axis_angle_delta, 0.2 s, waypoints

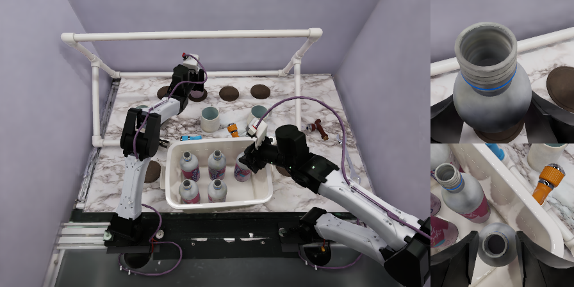R 227 -84 184, 52 72 -47, 81 -59 0, 45. L 659 97 108, 94 -29 -20, -30 -95 0, 64. Camera -112 25 855, 49 -1 -87, -2 -100 0

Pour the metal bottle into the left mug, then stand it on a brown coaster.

right position: 0.0 0.0 0.0; rotation: 0.39 0.29 0.87 0.1; gripper: 3.8
left position: 0.0 0.0 0.0; gripper: 9.2
